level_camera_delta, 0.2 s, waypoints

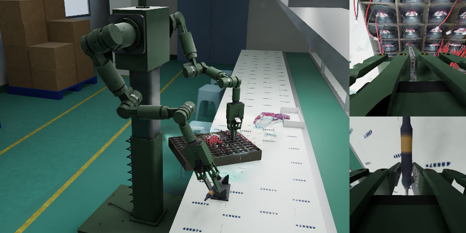R 167 796 1295, 43 90 -10, -80 42 43, 25. L 342 824 1886, 0 100 0, -95 0 -32, 1. Base. Camera 898, 0 34 94, 100 0 0

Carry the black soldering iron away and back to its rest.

R544511626500470500487 L500500499500500500499 B500500502
